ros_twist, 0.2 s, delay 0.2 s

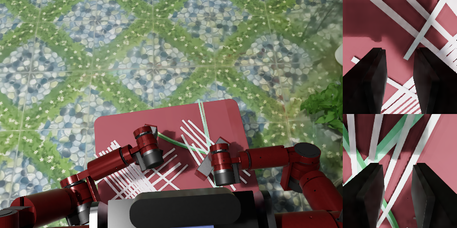R 272 -133 72, 5 0 -100, -77 64 -4, 23. L 319 94 81, 0 0 -100, -97 25 0, 22. Camera 13 19 1246, 38 -2 -93, -6 -100 -1

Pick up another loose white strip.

right_twist: {linear: {x: -0.071, y: -0.105, z: -0.059}, angular: {x: 0.03, y: 0.06, z: -0.62}}
right_gripper: {position: 0.022}
left_twist: {linear: {x: 0.000, y: 0.000, z: 0.000}, angular: {x: 0.00, y: 0.00, z: 0.00}}
left_gripper: {position: 0.022}
